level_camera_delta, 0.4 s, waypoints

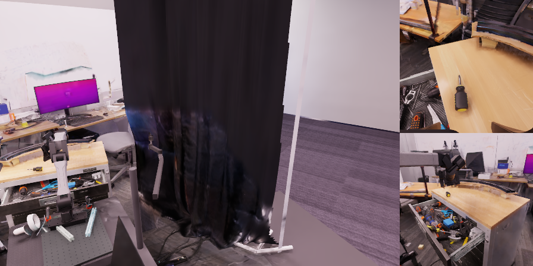R -1060 808 1684, -87 50 -1, -3 -3 100, 73. Camera 904, 0 35 94, 100 0 0

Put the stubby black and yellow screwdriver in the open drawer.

R497515492494497499500
